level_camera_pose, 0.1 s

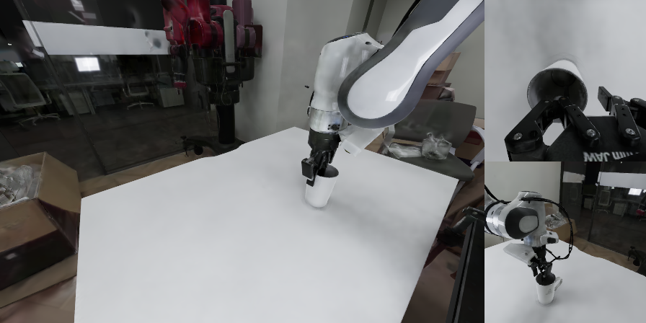R 215 312 422, 6 100 6, -77 8 -64, 50. Camera 426, -1 51 86, 100 1 0
R554578355506600506423508436050

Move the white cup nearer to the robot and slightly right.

hold
